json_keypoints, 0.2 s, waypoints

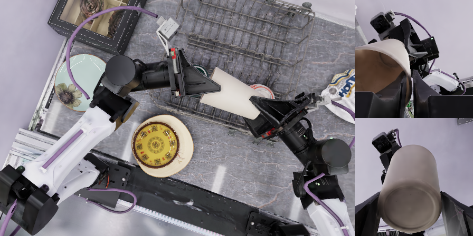R 296 -44 292, 55 83 -3, -21 10 -97, 67. L 301 54 338, 42 -90 10, -33 -5 94, 6. Camera 149 86 878, 11 4 -99, 32 -95 0
{"right": {"points": [230.2, -143.8, 295.6, 305.3, -48.0, 334.0, 287.3, -39.5, 249.2]}, "left": {"points": [251.6, 162.7, 326.2, 297.2, 53.5, 349.9, 305.7, 54.8, 325.5]}}

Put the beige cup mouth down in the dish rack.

{"right": {"points": [230.2, -144.4, 294.8, 300.4, -46.0, 312.5, 290.4, -41.6, 267.6]}, "left": {"points": [251.6, 162.7, 325.2, 290.9, 52.5, 366.7, 311.9, 55.8, 306.8]}}
